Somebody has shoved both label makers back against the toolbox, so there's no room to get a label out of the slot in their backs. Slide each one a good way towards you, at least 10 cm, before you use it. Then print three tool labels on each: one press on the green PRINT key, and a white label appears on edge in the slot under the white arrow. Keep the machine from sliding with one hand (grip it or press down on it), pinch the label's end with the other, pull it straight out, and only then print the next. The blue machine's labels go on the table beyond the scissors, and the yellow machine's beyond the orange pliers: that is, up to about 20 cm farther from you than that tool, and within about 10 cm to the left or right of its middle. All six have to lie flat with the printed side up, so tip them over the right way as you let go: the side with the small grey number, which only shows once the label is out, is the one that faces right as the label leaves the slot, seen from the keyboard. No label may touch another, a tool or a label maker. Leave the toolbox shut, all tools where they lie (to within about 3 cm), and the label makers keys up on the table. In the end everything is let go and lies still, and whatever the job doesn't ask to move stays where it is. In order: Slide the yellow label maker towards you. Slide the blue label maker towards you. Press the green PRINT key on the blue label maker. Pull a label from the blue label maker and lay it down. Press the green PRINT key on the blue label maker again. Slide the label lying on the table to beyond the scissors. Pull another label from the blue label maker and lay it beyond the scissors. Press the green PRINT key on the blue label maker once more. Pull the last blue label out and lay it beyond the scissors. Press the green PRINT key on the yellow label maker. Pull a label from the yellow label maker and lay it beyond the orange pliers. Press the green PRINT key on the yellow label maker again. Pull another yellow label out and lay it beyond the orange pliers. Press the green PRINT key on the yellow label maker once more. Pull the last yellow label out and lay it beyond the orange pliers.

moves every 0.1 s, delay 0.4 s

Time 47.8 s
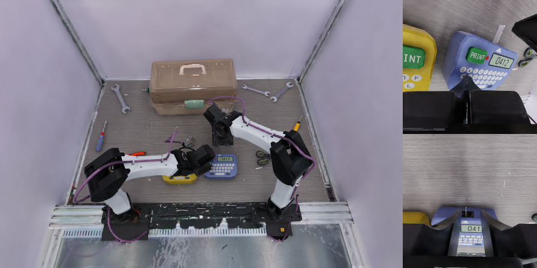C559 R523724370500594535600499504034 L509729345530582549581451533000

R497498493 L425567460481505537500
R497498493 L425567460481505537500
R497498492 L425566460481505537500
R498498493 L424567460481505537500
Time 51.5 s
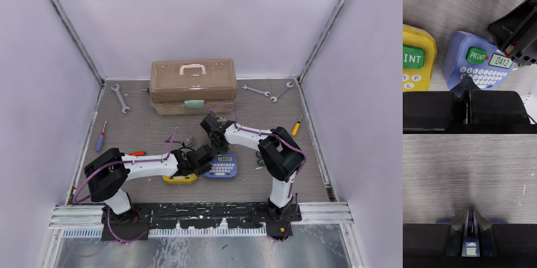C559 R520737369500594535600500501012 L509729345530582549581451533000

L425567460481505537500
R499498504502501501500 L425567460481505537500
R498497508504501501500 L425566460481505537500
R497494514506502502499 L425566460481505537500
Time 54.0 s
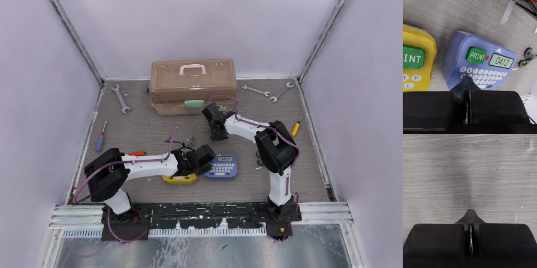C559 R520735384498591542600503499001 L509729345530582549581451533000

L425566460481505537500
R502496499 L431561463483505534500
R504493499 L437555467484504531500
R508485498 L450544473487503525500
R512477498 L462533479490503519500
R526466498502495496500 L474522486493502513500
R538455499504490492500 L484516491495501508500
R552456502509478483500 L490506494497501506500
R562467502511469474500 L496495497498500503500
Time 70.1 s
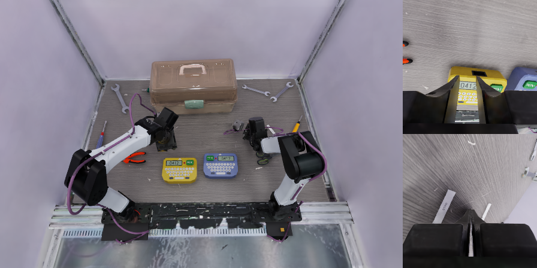C559 R573738396510570571537431562006 L463718365503592538598490517032

R490491494499498504500 L498492499501507499500
R488486492499498504500 L499492500502505498500
R478476486498502508500 L500492500502504497500
R467467482498506511500 L501492501502503497500
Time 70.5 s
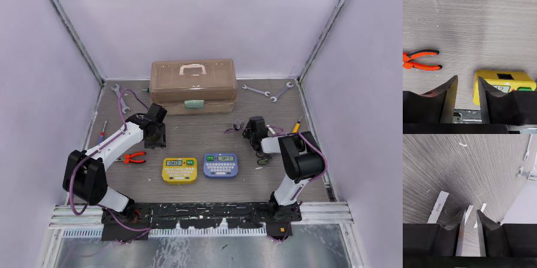C559 R573736397510568573537429561022 L452719366498594535600500506036

R447466477496515519500 L501493501502502497500
R435467475494524524500 L501496501
R431472471490531528493
R433479463487535530493
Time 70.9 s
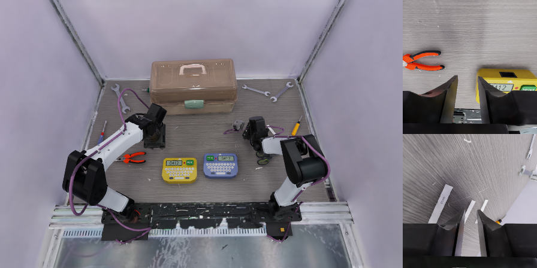C559 R571735393509571570537432564023 L451718366498594535600501502036

R437485459484538529491
R438490456482539529500
R437491455481539528494
R436488455482539528500
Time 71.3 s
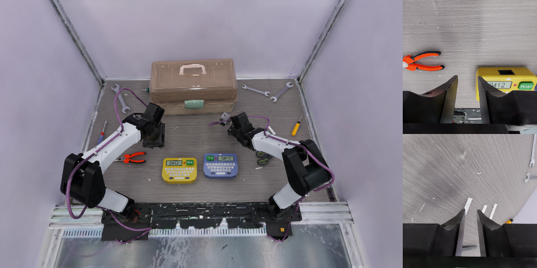C559 R550724388503575566558445561019 L451716366501593536600499500036

R434485456482539529495
R430485456482538530500
R428484457482537531500
R427484457482537530500
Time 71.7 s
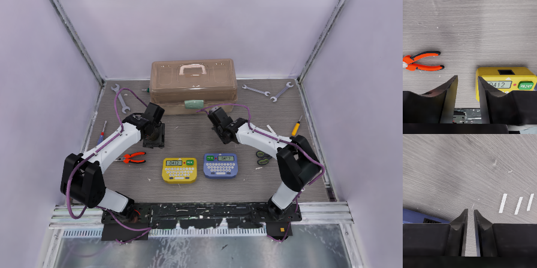C559 R529720378500584554585472545011 L452716366501593536600499500036

R435492459484532526494
R443499460486528522494
R461510465490520515500
R473515472493514510500
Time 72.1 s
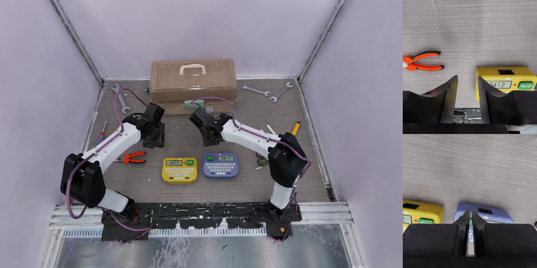C559 R508716368492590543598501518005 L452716366501593536600499500036

R482515480496509506500
R488514486497506504500
R490508491498504503500
R492504494499503503500
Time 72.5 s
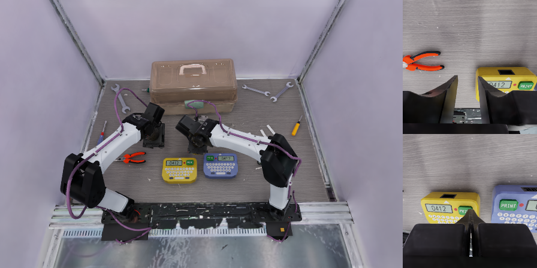C559 R492717357484592536598519495000 L452716366501593536600499500036

R494501496499502503500
R495501495
R496501495
R496500495
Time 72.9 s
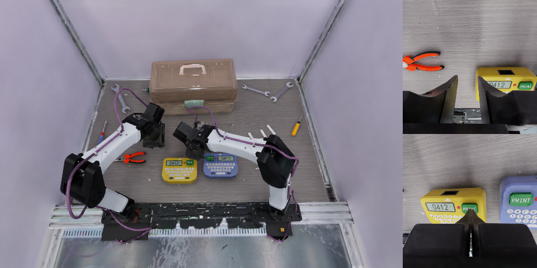C559 R490721353484592535597521489000 L452716366501593536600499500036

R496500495
R497500496
R499500498
hold
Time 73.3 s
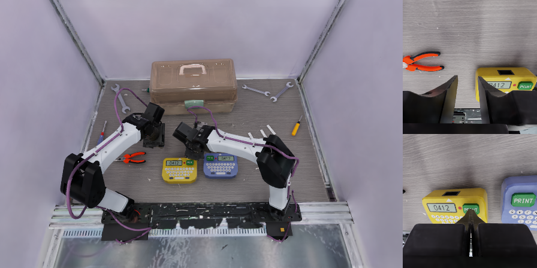C559 R489721353483592535597522488000 L452716366501593536600499500036

hold
hold
hold
R498502502
